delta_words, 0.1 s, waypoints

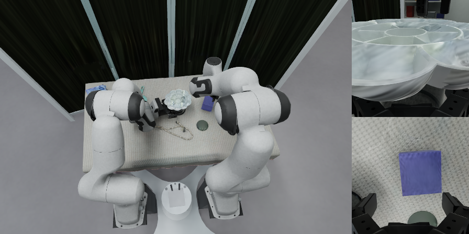R 172 1042 670, 1 100 0, 93 -1 -37, 85. L 1 1117 660, 91 20 36, 37 -1 -93, 81. Camera 1166, -1 89 46, 100 2 0

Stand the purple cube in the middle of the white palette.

R right 27 down 23 away 17 ccw 3 open 1 L right 0 tipaway 0 close 40
